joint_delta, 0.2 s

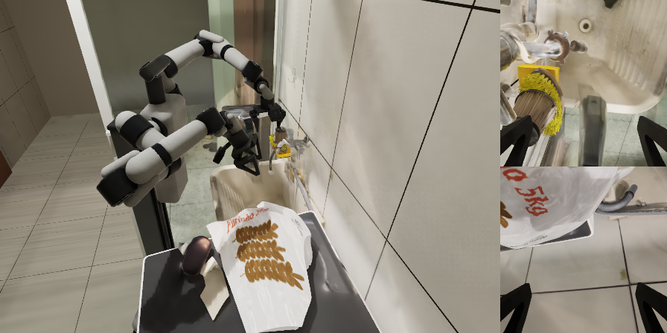R joints 32 102 94 -141 12 -44 -80, 356 -173 560, 55 0 -83, 0 100 0, 89. L joints -104 55 -85 -113 46 66 -52, 373 165 521, 5 -1 -100, -92 -39 -4, 90. Camera 413 -985 1107, -8 82 -56, 100 10 0

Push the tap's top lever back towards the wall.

L499487486518459472455499
